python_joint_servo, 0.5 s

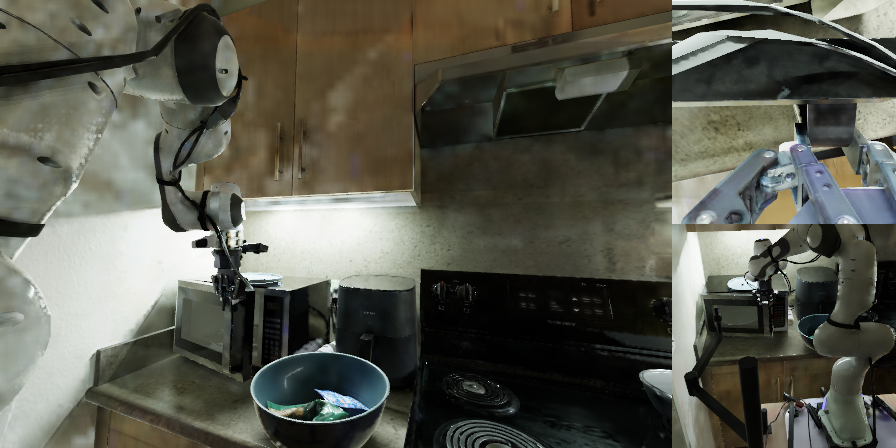R joints -6 16 33 -112 -15 130 -132, 566 258 238, 9 -2 -100, -20 -98 0, 32. Camera -44 -309 423, 92 37 7, 37 -93 2
arm.servo_j([-0.098, 0.272, 0.578, -1.959, -0.268, 2.261, -2.307])
arm.gripper.move(0.032)

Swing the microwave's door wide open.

arm.servo_j([-0.051, 0.143, 0.627, -2.101, -0.107, 2.232, -2.022])
arm.gripper.move(0.000)
